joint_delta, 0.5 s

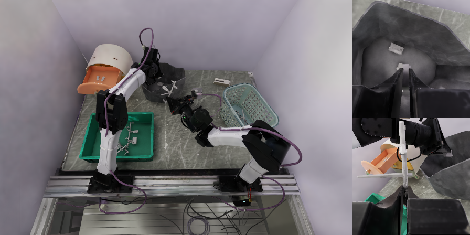R joints 50 95 41 66 17 26, 339 38 247, 83 53 19, 54 -69 -48, 6. L joints -19 130 117 -26 -7 -27, 580 102 159, 77 -15 -62, 5 -95 29, 11. Camera -125 37 852, 51 -4 -86, -1 -100 4

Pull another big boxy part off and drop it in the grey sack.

R497519497502518505494 L499496493526489513489
